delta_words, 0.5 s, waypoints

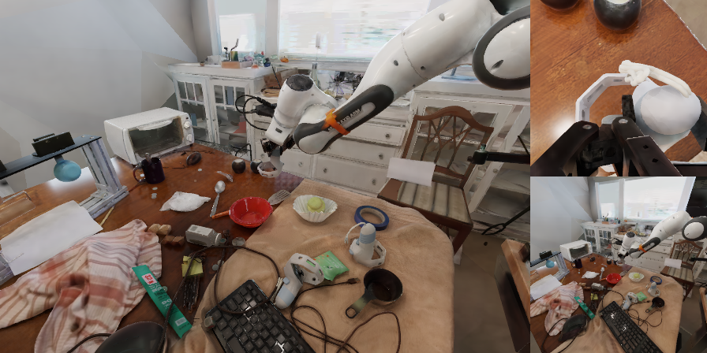R 34 390 818, -17 84 52, 95 0 30, 43. Camera 555, 0 52 85, 100 1 0

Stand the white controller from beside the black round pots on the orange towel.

R right 91 up 35 near 117 cw 20 close 40
